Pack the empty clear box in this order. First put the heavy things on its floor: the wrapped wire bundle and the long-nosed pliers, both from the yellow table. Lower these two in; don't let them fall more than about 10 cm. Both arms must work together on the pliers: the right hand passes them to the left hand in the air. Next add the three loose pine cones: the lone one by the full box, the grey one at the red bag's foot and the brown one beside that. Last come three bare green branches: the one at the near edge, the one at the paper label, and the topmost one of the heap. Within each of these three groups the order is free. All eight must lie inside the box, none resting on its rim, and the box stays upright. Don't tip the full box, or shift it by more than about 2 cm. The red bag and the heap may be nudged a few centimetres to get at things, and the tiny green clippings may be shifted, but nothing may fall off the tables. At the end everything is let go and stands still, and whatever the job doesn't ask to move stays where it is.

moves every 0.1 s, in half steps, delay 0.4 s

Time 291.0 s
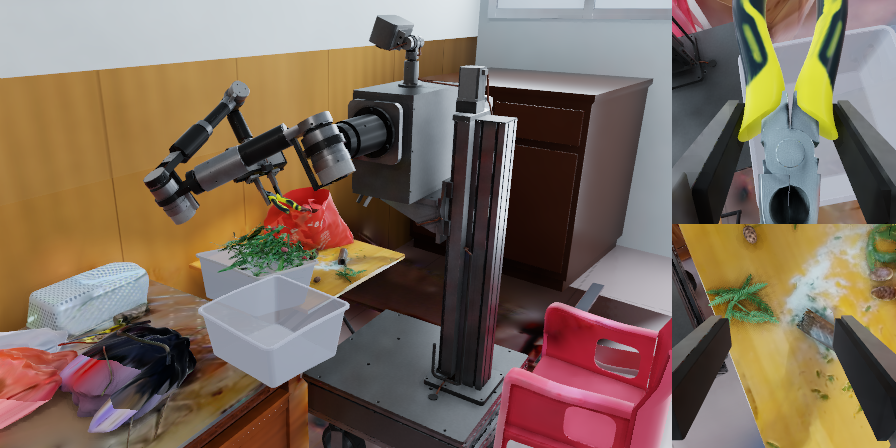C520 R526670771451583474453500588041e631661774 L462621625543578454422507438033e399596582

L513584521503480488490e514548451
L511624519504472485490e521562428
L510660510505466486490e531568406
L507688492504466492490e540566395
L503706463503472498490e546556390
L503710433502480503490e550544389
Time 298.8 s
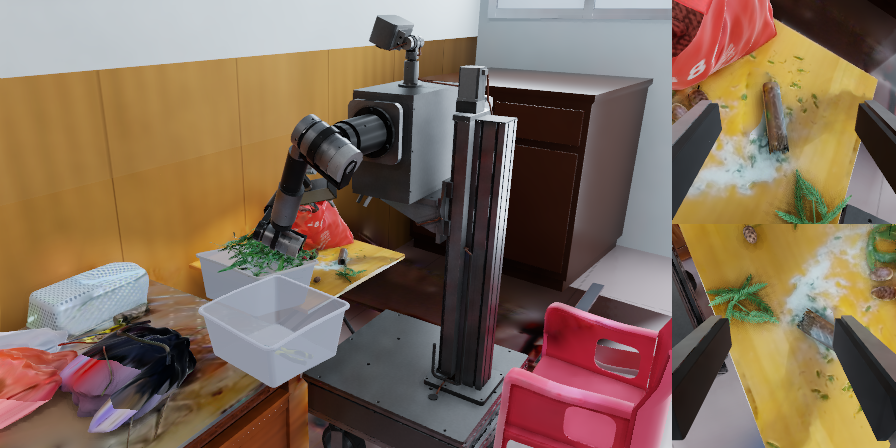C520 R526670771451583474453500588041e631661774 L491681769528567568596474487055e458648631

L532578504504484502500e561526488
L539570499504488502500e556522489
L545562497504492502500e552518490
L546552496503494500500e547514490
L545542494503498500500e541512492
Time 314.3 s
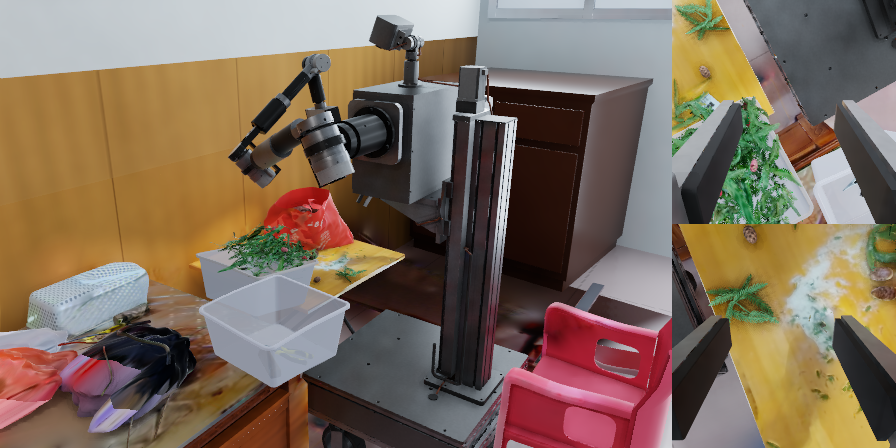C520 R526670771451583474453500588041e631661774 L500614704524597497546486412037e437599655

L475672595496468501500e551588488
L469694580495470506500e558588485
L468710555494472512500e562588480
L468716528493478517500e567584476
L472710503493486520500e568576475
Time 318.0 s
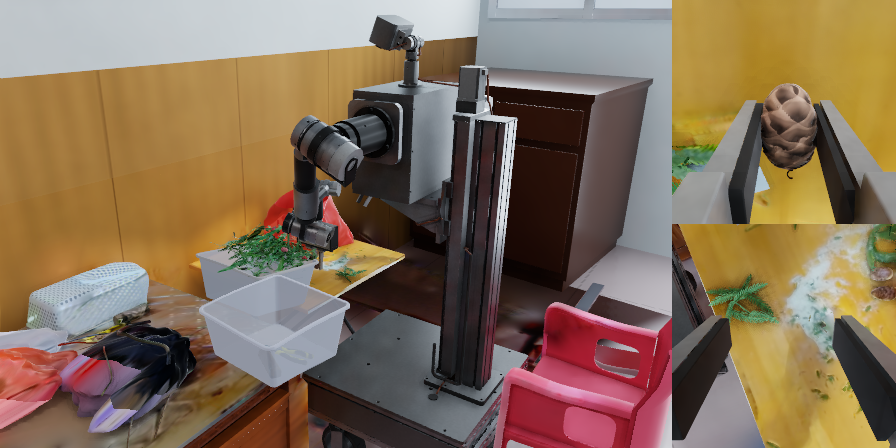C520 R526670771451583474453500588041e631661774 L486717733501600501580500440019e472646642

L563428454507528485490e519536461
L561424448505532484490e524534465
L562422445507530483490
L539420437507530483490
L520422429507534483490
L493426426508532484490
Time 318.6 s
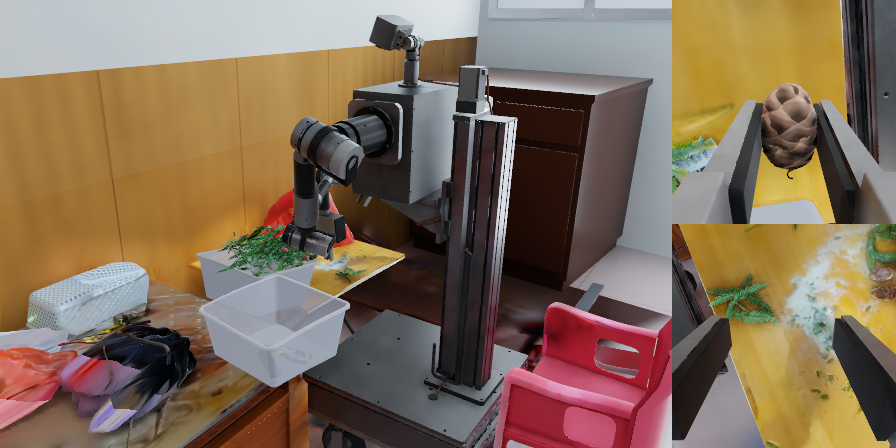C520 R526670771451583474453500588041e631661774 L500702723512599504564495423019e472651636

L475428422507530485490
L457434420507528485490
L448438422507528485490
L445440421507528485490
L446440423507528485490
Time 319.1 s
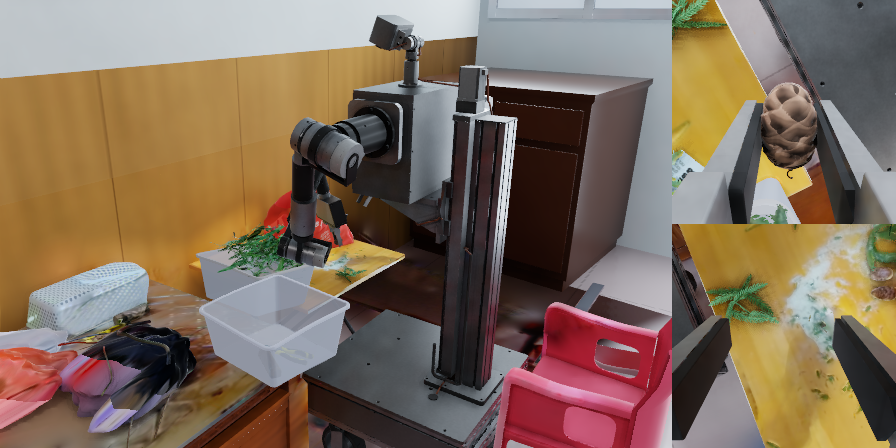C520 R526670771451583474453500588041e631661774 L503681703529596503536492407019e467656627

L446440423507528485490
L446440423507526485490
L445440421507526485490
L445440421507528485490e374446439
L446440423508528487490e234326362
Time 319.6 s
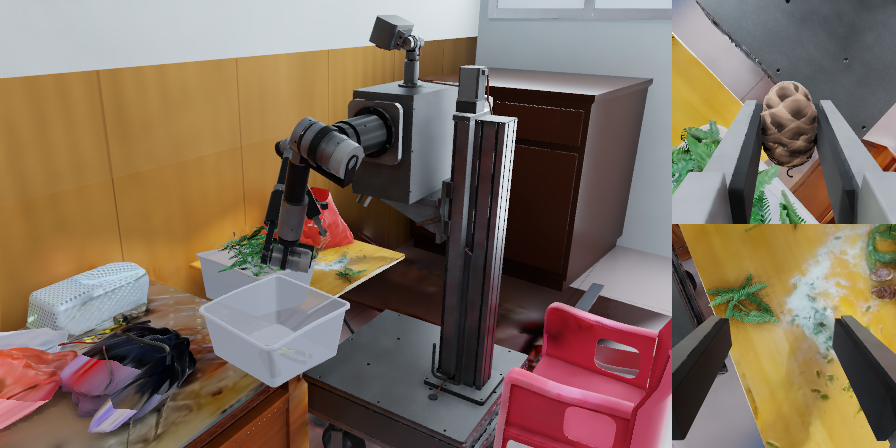C520 R526670771451583474453500588041e631661774 L489663679544590497505495400019e448650613

L429442413504528492490e251270348
L418444401501526494490e382350388
L436440415505526489490
L444440420505526486490
L445438424507526485490
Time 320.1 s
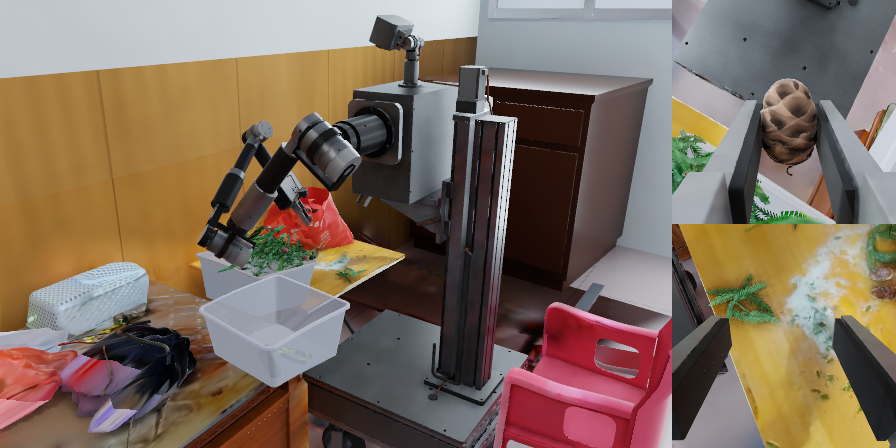C520 R526670771451583474453500588041e631661774 L477648660554583490478502402019e419632595

L445440421506526488490
L445440421506526488490
L453446433506522488490
L460454442505518489490
L478476469502510496490
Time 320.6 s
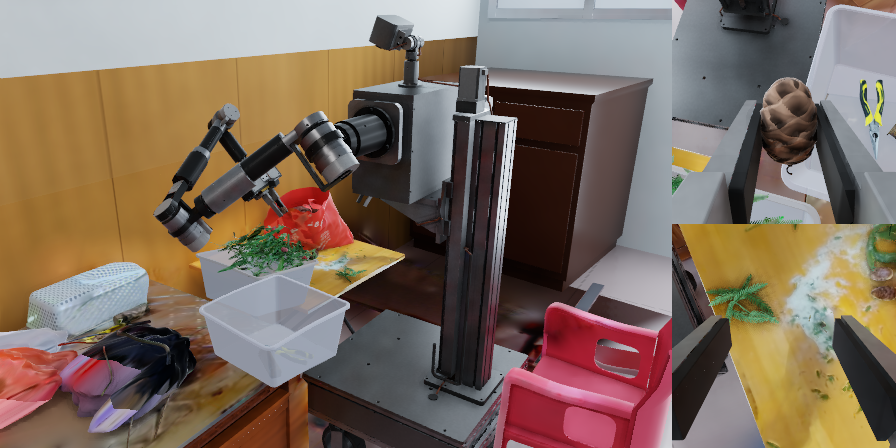C520 R526670771451583474453500588041e631661774 L463632638560577478454511412019e404611575

L494494495
hold
hold
hold
L502512503500498497490e502506493
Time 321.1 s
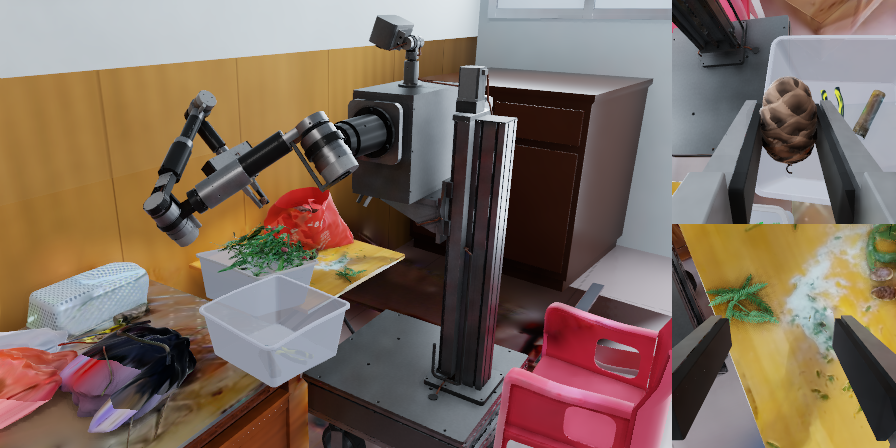C520 R526670771451583474453500588041e631661774 L454623626562573472443517420019e403606566

L509546509501492494490e511522477
L519594513502486489490e524542458
L529638509503484488490e534556438
L538674495505484489490e546560424
L547698473504486492490e555558413
L556712444505490496490e562548408
L567708419504498499490e563536407
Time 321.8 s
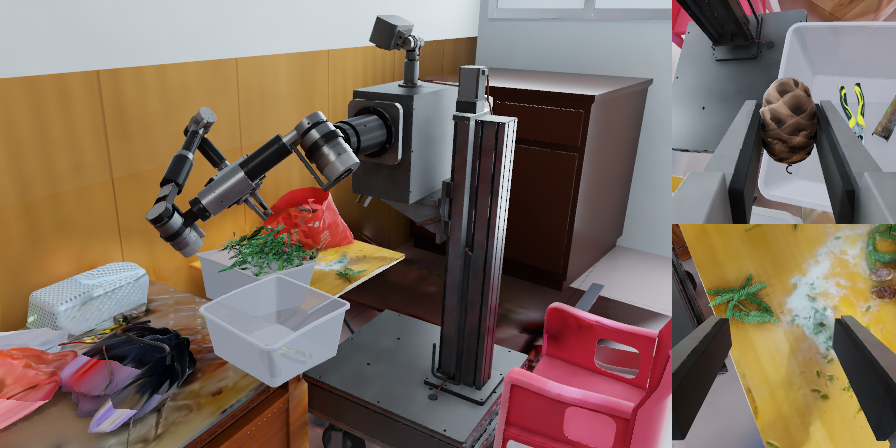C520 R526670771451583474453500588041e631661774 L459646630569570482453524415019e409614556

L576690397506504501490e561524414
L579662388507510502490e554512421
L576626390505512504490e545504435
L562586412506510501490e535498452
L540548443503508500490e520498473
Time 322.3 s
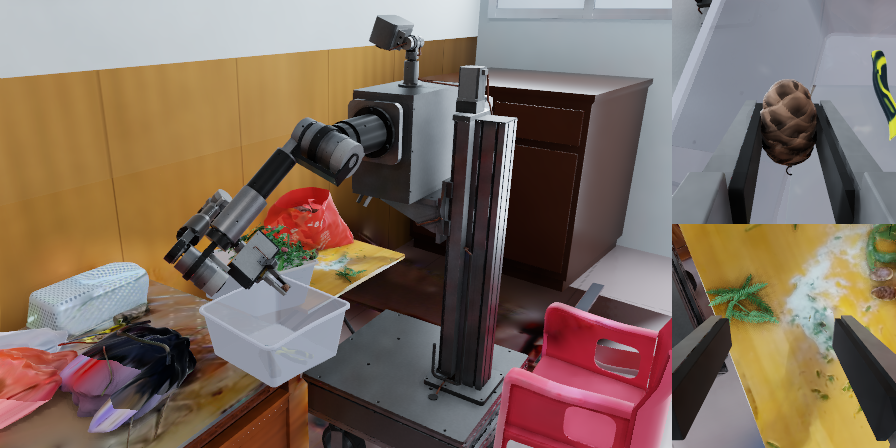C520 R526670771451583474453500588041e631661774 L472695616570571491457531415019e421623538

L517518475e507500490
L504502495
hold
hold
hold
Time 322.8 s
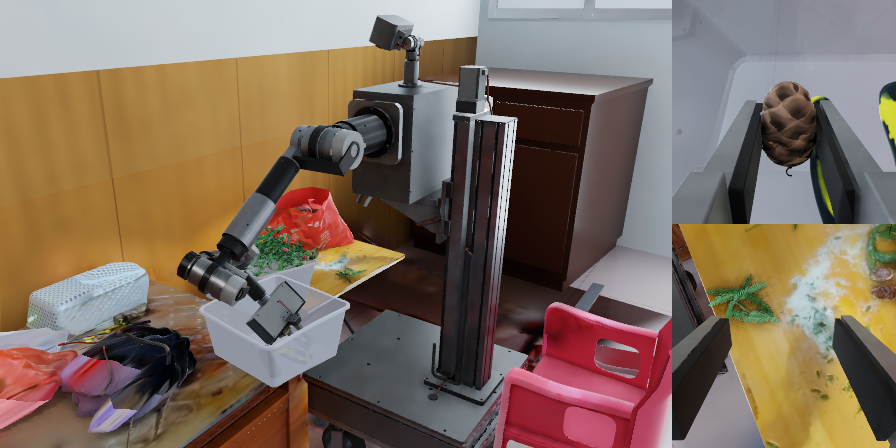C520 R526670771451583474453500588041e631661774 L485715598568572488450534420019e430624526

L501500502500500500514
L500500500500500500512
hold
hold
hold
hold
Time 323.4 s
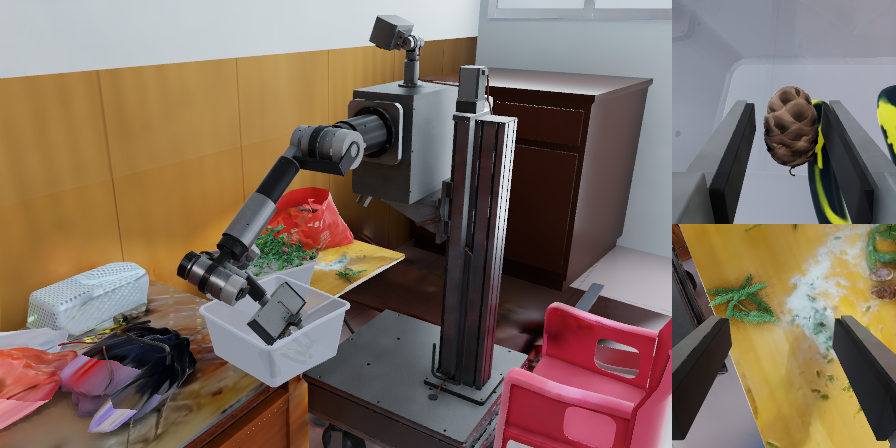C520 R526670771451583474453500588041e631661774 L485715598568572488450533420032e430624526

L481476504498502501500
L463452507495502504500
L441432514494504505500
L430420516492506506500e446446527
L425416520493504508500e433426534
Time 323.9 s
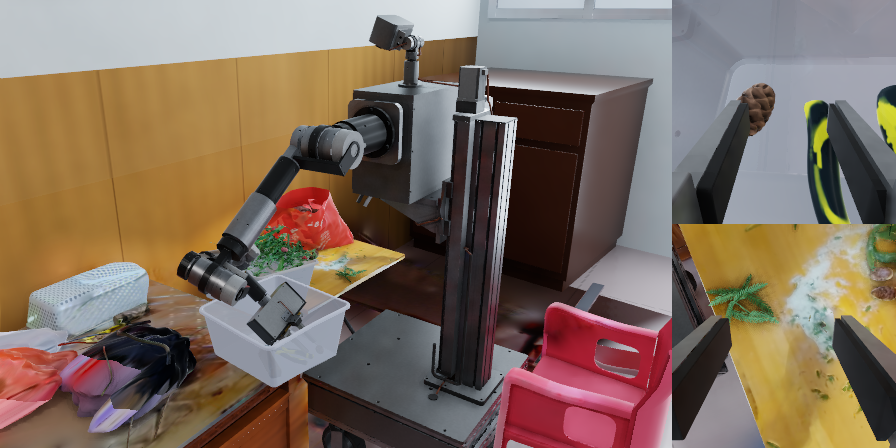C520 R526670771451583474453500588041e631661774 L484713598568572487449533421031e428622527

L425414515493504508500
L426414517493506510521
L428414520493506508521
L447412539493502508505e479494535
L468414558494496509500e481512549
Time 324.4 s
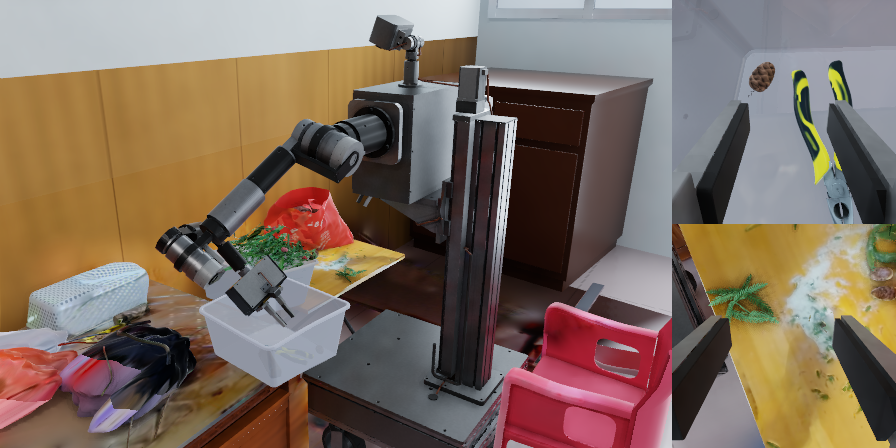C520 R526670771451583474453500588041e631661774 L465690602563575478444523420039e417611533

L502424578496494508500
L524434587496492508500
L534438587498492507500e456458589
L535438586498492507500
L537440585496492508500
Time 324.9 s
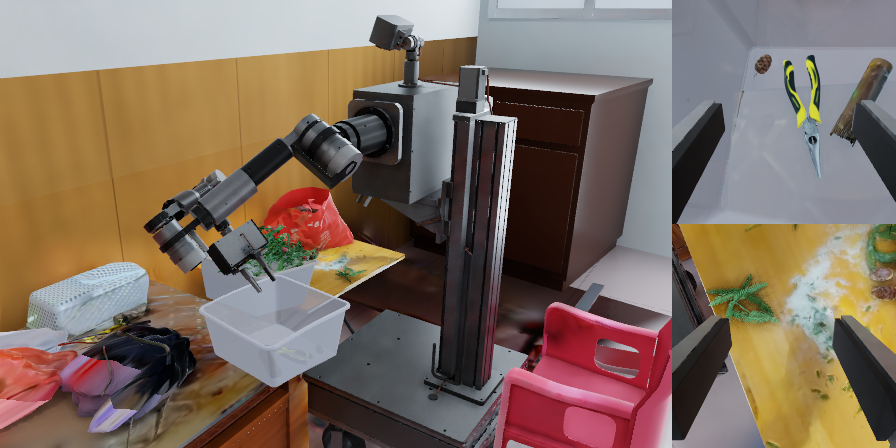C520 R526670771451583474453500588041e631661774 L456670612558577473444514418052e409605544

L539440588496492508500
L539440588498492507500e500538609
L539440588498492507500e510546612
L544440591498492504500
L543440590496492505500
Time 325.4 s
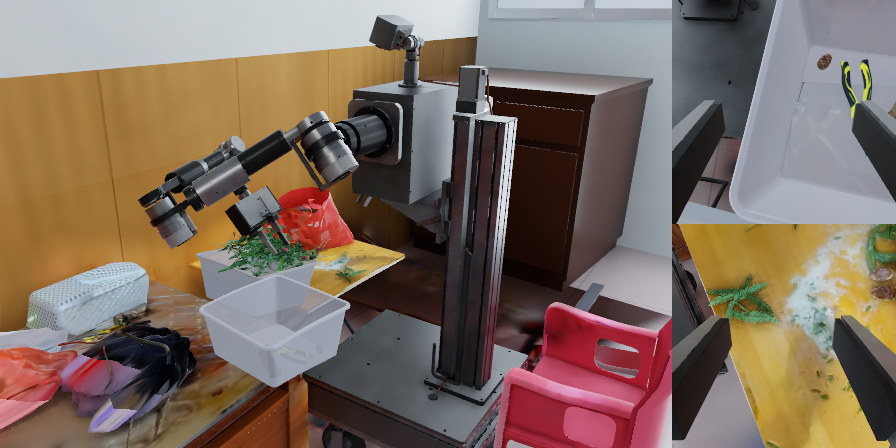C520 R526670771451583474453500588041e631661774 L467654635556579476452507413052e402601569

L539440588498492507500e523510620
L539440588498492507500e534518621
L546440590498490504500
L545438589498492507500
L541440587496492508500e546486615
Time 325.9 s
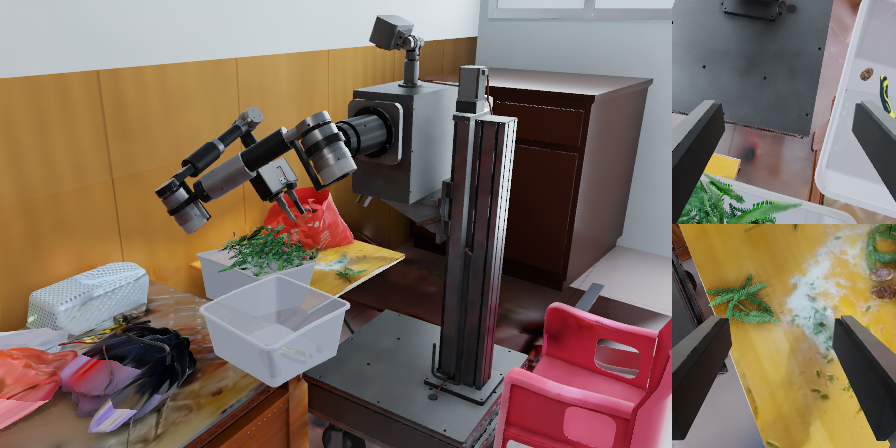C520 R526670771451583474453500588041e631661774 L477638658552582476459500409052e404604598

L539440588498490507500e558496614
L541446577498492504500
L533452565498494504500
L517474537e533498545
L506492508e521518519
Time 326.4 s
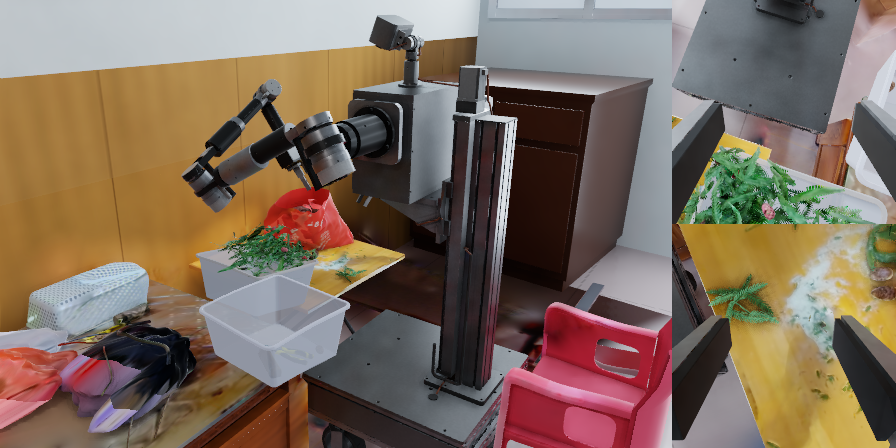C520 R526670771451583474453500588041e631661774 L488623681550584478469494405052e413601626

L504500499
hold
hold
hold
R498502501500502500500e499500498
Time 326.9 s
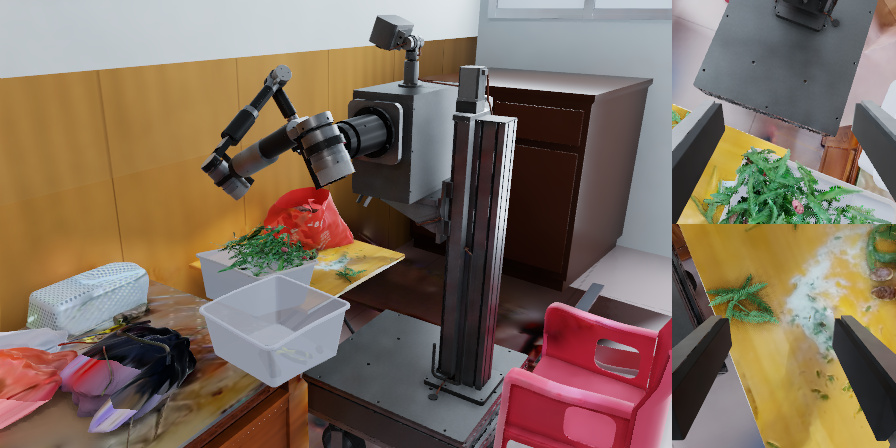C520 R526670771451583474453500588041e631661774 L492617689549585479471493404052e420600638

R493510508500508497500e499502496
R488522514499516496500e497504492
R480532520498524494500e495508486
R476542525497532492500e493510483
R472552530497538492500e492510479
R473562534497542490500e490512475
R474570539497544490500e487512472
R474574539501548492500e486514468
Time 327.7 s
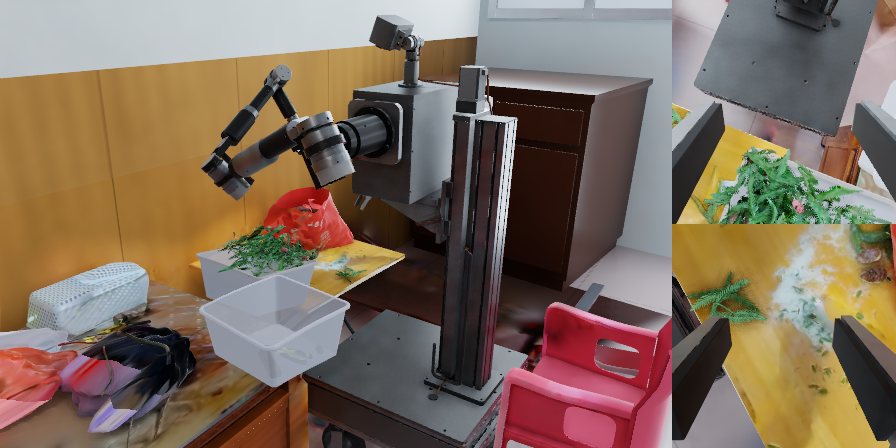C520 R521678777451585484473503596041e630663771 L492617689549585479471493404052e420600638

R477578539504550492500e487514465
R479578540504550492500e484514465
R483578537506550495500e483514463
R485576533510550497500e486512461
R488572528513548501500e485512459
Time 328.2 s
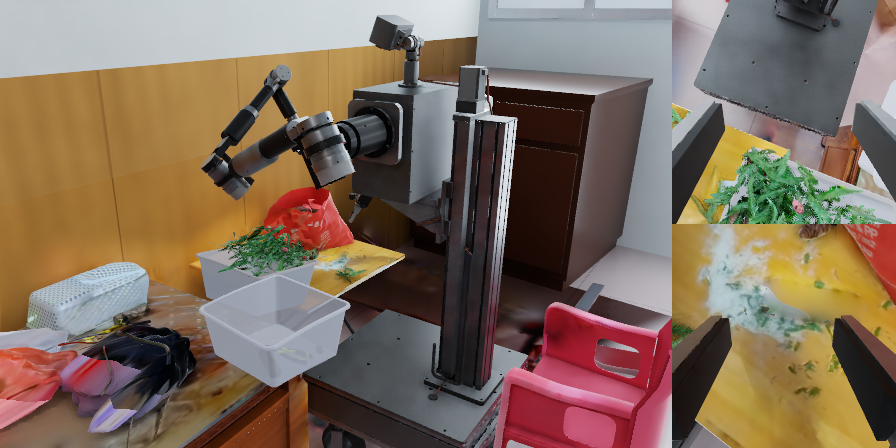C520 R515695788454589504514503599041e627666764 L492617689549585479471493404052e420600638

R486564525515542504500e485510459
R486558518516538505500e484510457
R482548513519534509500e482510459
R478538504519528513500e484508457
R473530497521524515500e485506459
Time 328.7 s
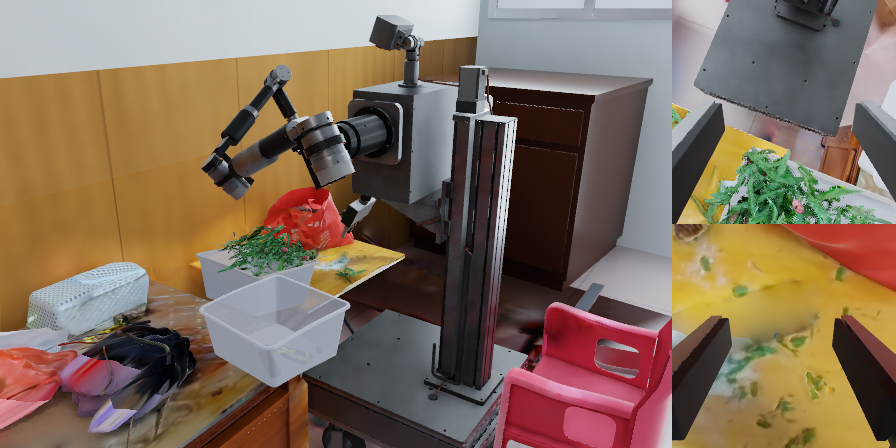C520 R511714799463587533558493581041e623669754 L492617689549585479471493404052e420600638

R470522490519520516500e483506460
R467514482517514517500e485504462
R465508476519508519500e489504464
R460502469516504518500e490502465
R460500465513500518500e489502468
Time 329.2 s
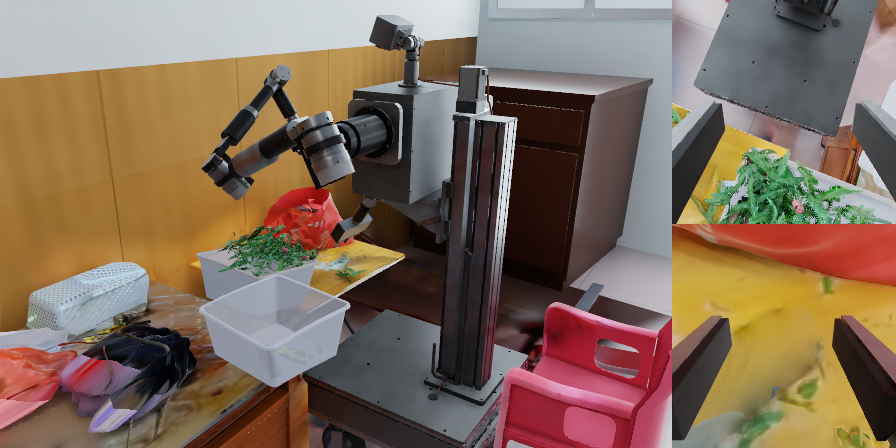C520 R504723801466573558579489560041e619671744 L492617689549585479471493404052e420600638

R461496464511498519500e492500471
R466496463509498516500e491500474
R468496466507498512500e490500480
R473496470505496511500e493500483
R482496479503496508500e498500487
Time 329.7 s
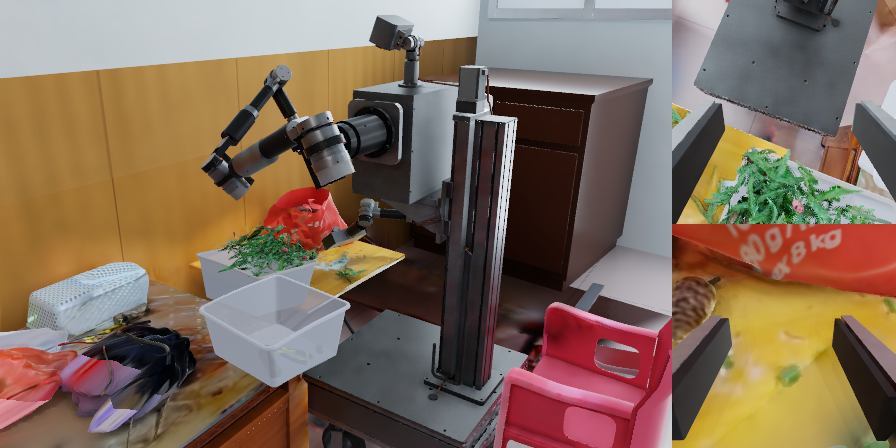C520 R494723794456557570583495556041e616671735 L492617689549585479471493404052e420600638

R491498487e498500494
R496498495e499500498
hold
hold
hold
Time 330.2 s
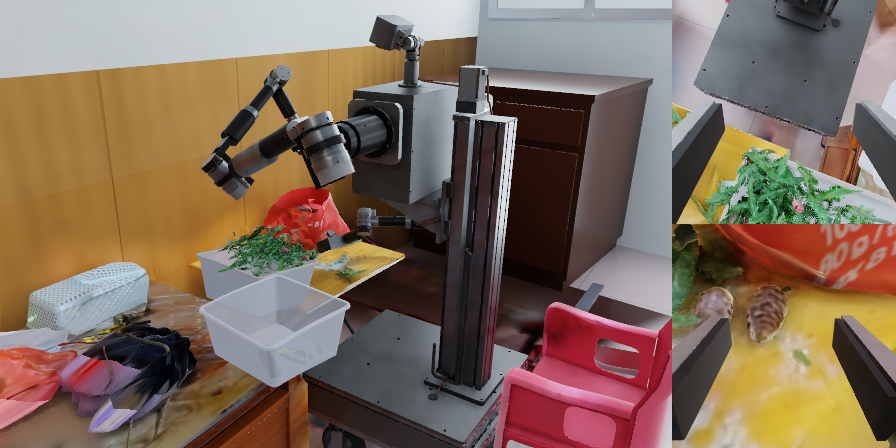C520 R489722788450550571582500558041e615671731 L492617689549585479471493404052e420600638

hold
R493508508501500502500
R489514515
R491512514
R489510515
R487512519
R491508514
